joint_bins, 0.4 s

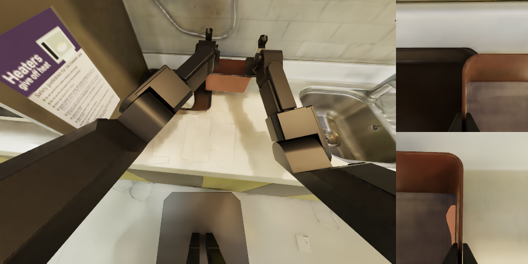R joints -40 9 16 -73 -11 -17 68, 748 -215 126, 68 -6 -73, -8 -100 1, 3. L joints 57 7 -45 47 30 30 -54, 795 -13 129, 67 -7 -74, -10 -99 0, 3. Torso joints 20. Base. Camera 216 26 493, 50 1 -87, 1 -100 0

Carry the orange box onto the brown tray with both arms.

118 123 130 146 128 130 121 0 137 131 132 106 133 117 138 0 128 128 128 128
